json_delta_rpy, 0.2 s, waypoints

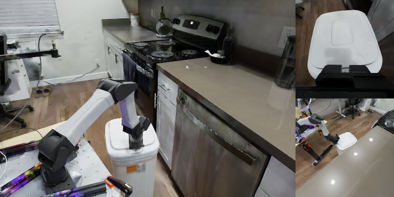R 413 183 -322, 29 56 -78, 87 -50 -4, 0. Camera -28 -487 433, 55 69 -47, 79 -62 0

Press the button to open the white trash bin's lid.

{"arm": {"position": {"x": 2.6, "y": -2.7, "z": -8.9}, "rotation": {"roll": -0.6, "pitch": -1.0, "yaw": -1.5}}}
